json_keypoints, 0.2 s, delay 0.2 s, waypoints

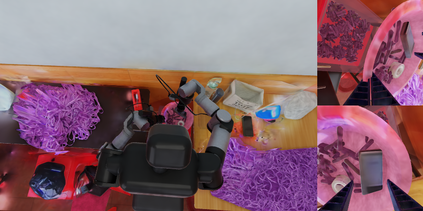R 396 -138 87, -17 11 -98, 87 -45 -20, 61. L 308 -19 69, 24 -53 -81, 34 -74 58, 4. Camera -1 8 1333, 32 1 -95, 6 -100 1
{"right": {"points": [416.1, -151.7, 204.1, 360.6, -120.3, 94.7, 430.8, -156.5, 78.4]}, "left": {"points": [278.6, 44.2, 167.1, 311.9, -28.2, 76.6, 303.7, -10.1, 62.4]}}

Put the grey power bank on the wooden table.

{"right": {"points": [411.3, -149.9, 177.5, 381.8, -131.2, 62.3, 399.8, -140.4, 58.0]}, "left": {"points": [278.6, 43.9, 167.3, 311.3, -26.8, 75.5, 304.6, -12.0, 63.9]}}
